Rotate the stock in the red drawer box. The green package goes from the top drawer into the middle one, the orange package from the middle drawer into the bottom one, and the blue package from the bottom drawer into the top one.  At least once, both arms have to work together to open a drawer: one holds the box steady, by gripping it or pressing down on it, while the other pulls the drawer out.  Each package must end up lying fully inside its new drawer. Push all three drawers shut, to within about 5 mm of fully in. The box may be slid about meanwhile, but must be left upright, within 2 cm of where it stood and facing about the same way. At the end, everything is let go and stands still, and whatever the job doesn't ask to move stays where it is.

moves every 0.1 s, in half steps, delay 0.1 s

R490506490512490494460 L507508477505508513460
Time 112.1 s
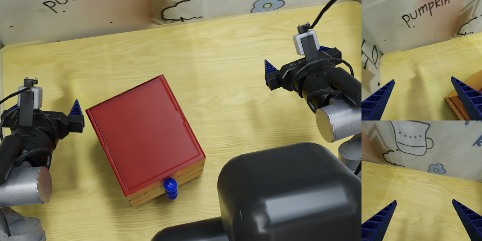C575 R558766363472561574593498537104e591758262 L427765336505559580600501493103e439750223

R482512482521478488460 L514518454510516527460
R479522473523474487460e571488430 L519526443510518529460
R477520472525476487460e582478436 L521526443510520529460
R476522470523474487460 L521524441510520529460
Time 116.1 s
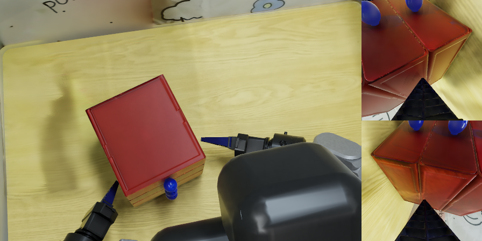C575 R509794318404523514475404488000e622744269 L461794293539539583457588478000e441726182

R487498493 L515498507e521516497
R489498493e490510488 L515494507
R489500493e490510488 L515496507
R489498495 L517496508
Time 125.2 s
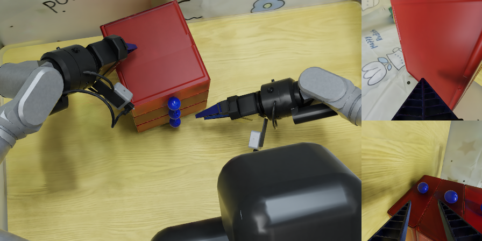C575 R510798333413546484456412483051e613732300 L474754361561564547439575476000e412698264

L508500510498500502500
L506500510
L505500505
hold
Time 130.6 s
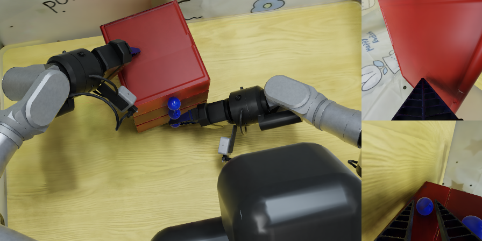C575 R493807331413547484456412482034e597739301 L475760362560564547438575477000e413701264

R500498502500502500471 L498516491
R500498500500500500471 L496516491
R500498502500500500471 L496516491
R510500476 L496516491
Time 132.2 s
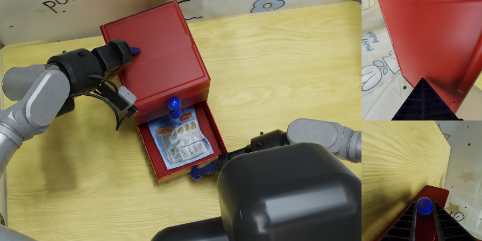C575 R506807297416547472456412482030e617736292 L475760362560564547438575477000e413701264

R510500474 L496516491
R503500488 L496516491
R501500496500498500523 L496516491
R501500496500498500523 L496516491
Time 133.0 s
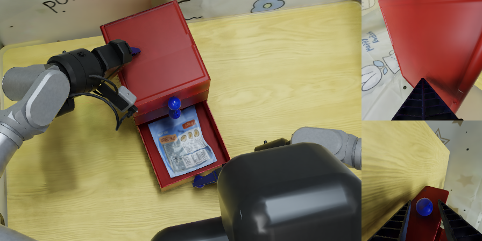C575 R508807292416547472457412482051e621734290 L475760362560564547438575477000e413701264

L496516491
R525484506498500498500 L496516491
R552468514 L496516491
R546452516493506484500 L496516491
R520442511486514472500 L496516491
R505436505486512472500 L496516491
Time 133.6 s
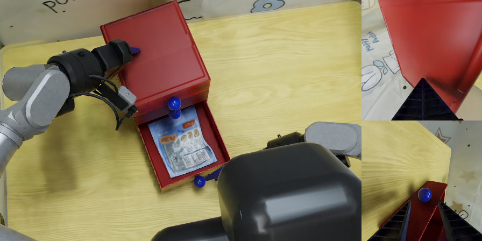C575 R516801295419553473448415490051e625724295 L475760362560564547438575477000e413701264

R505446503486512472500 L496516491
R506460510490516473500 L496516491
R508470512492518472500 L496516491
R511484517488520479500 L496516491
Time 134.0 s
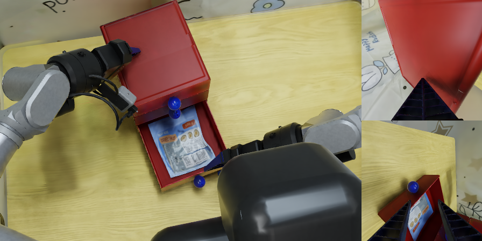C575 R516792298426563476434425505051e618701312 L475760362560564547438575477000e413701264

R506492512498514481500 L496516491
R504494509499518477500 L496516491
R501492515496528470500e472468514 L496516491
R506496518492534461500e462462516 L496516491
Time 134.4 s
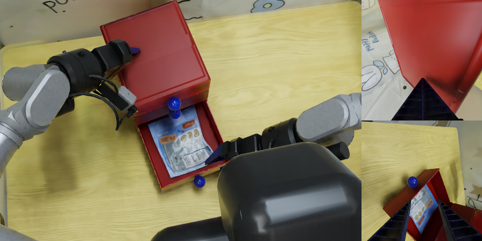C575 R516789301430569481428432517051e611691317 L475760362560564547438575477000e413701264

R513504517489538457500e455466519 L496516491
R514506518488540454500e453474518 L496516491
R513506515487538458500e453484516 L496516491
R502500517491534469500 L496516491
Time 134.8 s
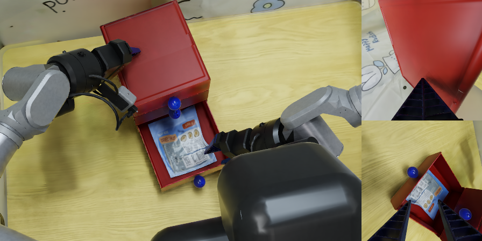C575 R517790306444583492422451539051e605687320 L475760362560564547438575477000e413701264

R495498521495530476500 L496516491
R497500524497530479500 L496516491
R496500528497530479500e470516508 L496516491
R496500526495530478500e472524506 L496516491
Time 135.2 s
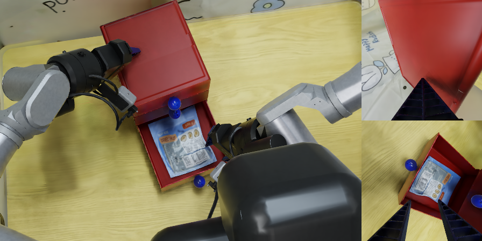C575 R518790310460592499426468559051e595685323 L475760362560564547438575477000e413701264

R495500523494532480500 L496516491
R494500525494530480500 L496516491
R496502528495530478500 L496516491
R495500530497530479500e452512504 L496516491
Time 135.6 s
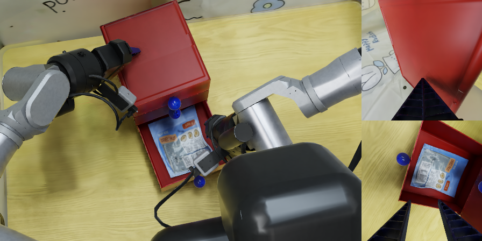C575 R518791315476597502437483576051e587688324 L475760362560564547438575477000e413701264

R496498520499518487500e475516501 L496516491
R495500513498516489500 L496516491
R499502514497520487500 L496516491
R496500518497520487500 L496516491
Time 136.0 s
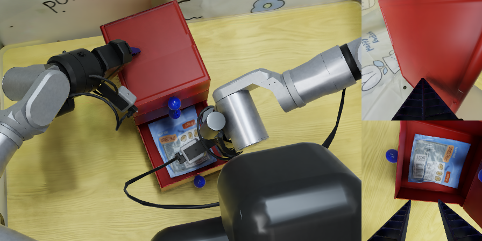C575 R518792318487599503448491585051e580689324 L475760362560564547438575477000e413701264

R499500512497512493500 L496516491
R498500510499510494500 L496516491
R500500510498512491500 L496516491
R497500514498514489500 L496516491
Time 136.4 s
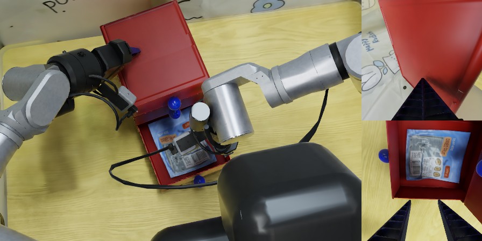C575 R518792320494600502456496590051e576690324 L475760362560564547438575477000e413701264

R496500516498516489500 L496516491
R496498509499510494500 L496516491
R499498506 L496516491
L496516491
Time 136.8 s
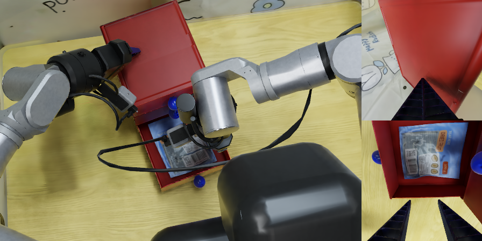C575 R518792322500600501463499593051e571691324 L475760362560564547438575477000e413701264

L496516491
L496516491
L496516491
L496516491
L496516491
L496516491
R494520507501500494500 L496520491
R489542514503502488500 L496522491
R492556508502502492500 L496522491
R501552506 L496524491
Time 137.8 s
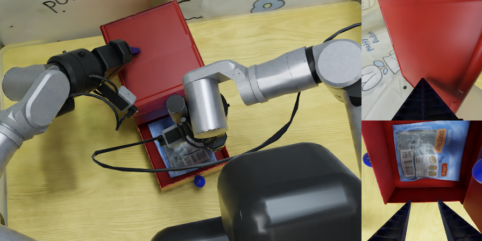C575 R516797324504600502463500593051e566694323 L475760362560564547438575477000e413702265

R503544503 L496526491
R502526500 L496524489
R502522500e501528496 L494524488
R500522500e501530496 L495524487
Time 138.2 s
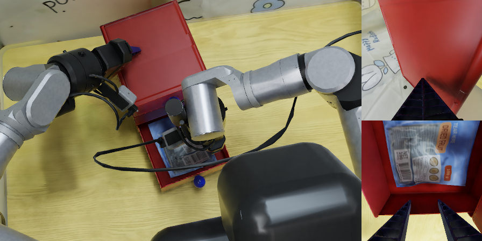C575 R516804325505600502464500593051e564699322 L476760362561564548438575478000e413702265

R501524496 L495524487
R498518498 L495524487
R500516500 L495524487
R500514500 L495524487
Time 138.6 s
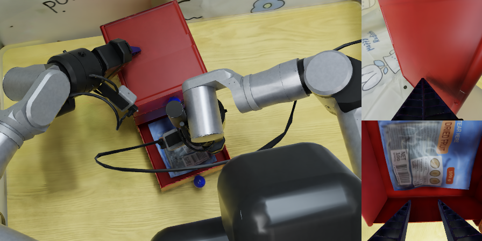C575 R516808324505600502464500593051e565703321 L476760362561564548438575478000e413702265

R502514500 L495524487
R500514500 L495524487
R500514500 L495524487
R500508500e501516496 L495524487
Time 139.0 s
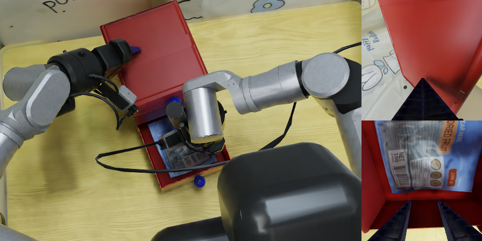C575 R516810325505600502464500593051e564705321 L476760362561564548438575478000e413702265

R500504498e503514497 L495524487
L495524487
L495524487
L495524487
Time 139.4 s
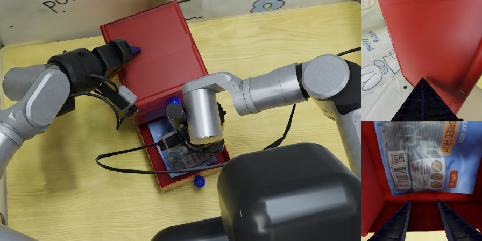C575 R516811324505600502464500593051e565706320 L476760362561564548438575478000e413702265

L495524487
L495524487
L495524487
R500504500 L495524487
R502508502500498498500 L495524487
R502510502 L495524487
R500510500 L495524487
R500512500 L495524487
R500512500 L495524487
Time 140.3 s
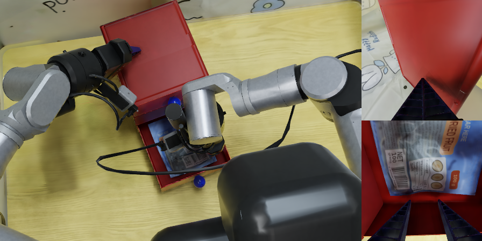C575 R517813325506600502463500593051e564707320 L476760362561564548438575478000e413702265

R500512500 L495524487
R500510500 L495524487
R500510498 L495524487
R500510500 L495524487
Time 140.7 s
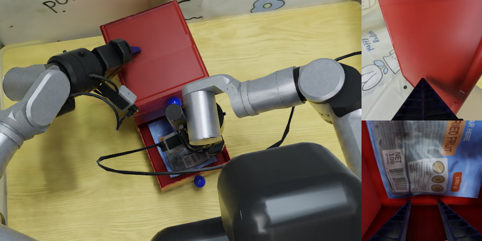C575 R517815325506600502463500593051e564709319 L476760362561564548438575478000e413702265

R498512500e501518494 L495524487
R500500500 L495524487
R500500500 L495524487
R500500500 L495524487
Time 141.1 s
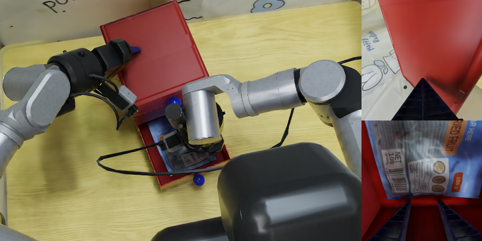C575 R516815326506600503463499593051e564710319 L476760362561564548438575478000e413702265

L495524487
R493498496499500506500 L495524487
R487498495495500511500 L495524487
R479500491495500513500 L495524487
